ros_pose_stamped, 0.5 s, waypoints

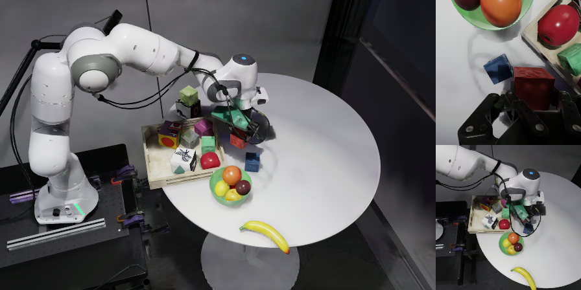R 620 14 138, 0 -4 -100, -64 77 -3, 48. Camera 282 -898 1222, 17 63 -76, 96 -27 0
pose: {position: {x: 0.6196, y: 0.0137, z: 0.1384}, orientation: {x: 0.341, y: -0.940, z: 0.018, w: 0.007}}
gripper: {position: 0.0484}

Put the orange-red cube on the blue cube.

pose: {position: {x: 0.6541, y: -0.0371, z: 0.1014}, orientation: {x: 0.348, y: -0.938, z: -0.001, w: 0.000}}
gripper: {position: 0.0077}
